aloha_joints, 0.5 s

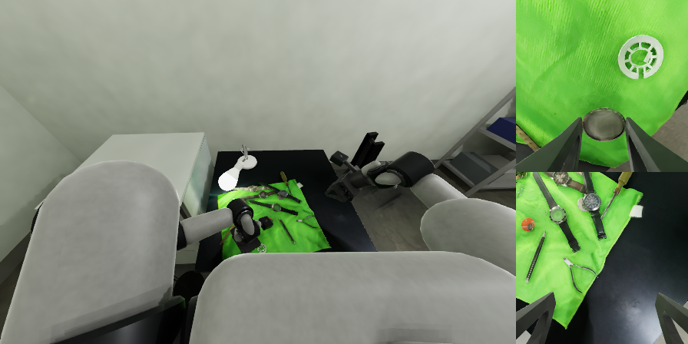R joints 14 60 15 -148 29 71 -35, 444 -223 210, 39 34 -86, 67 -74 1, 89. L joints -16 43 -60 -117 44 77 19, 299 105 36, 0 0 -100, -82 -57 0, 38. Torso joints 616. Base. Camera 63 62 678, 70 0 -71, -1 -100 0
[-0.279, 0.754, -1.051, -2.035, 0.771, 1.342, 0.327, 0.42, 0.242, 1.048, 0.270, -2.576, 0.504, 1.247, -0.615, 0.99, 0.616, 0.000, 0.000, 0.000]

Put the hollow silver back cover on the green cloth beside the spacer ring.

[-0.212, 0.751, -1.026, -2.023, 0.648, 1.337, 0.255, 0.37, 0.242, 1.048, 0.270, -2.576, 0.504, 1.247, -0.615, 0.99, 0.616, 0.000, 0.000, 0.000]
